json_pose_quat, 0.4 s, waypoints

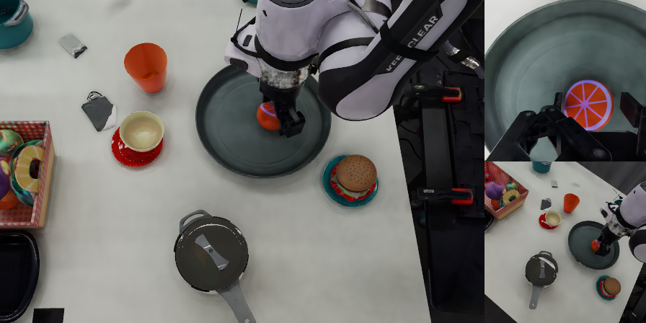R 481 -26 35, 0 0 -100, -47 88 0, 70. Camera 516 377 831, 3 -36 -93, -100 -7 0
{"arm": {"position": [0.481, -0.026, 0.035], "rotation": [0.003, 0.240, -0.971, 0.001], "gripper": 0.070}}

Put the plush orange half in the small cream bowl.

{"arm": {"position": [0.488, -0.027, 0.027], "rotation": [-0.002, 0.243, -0.970, -0.001], "gripper": 0.009}}
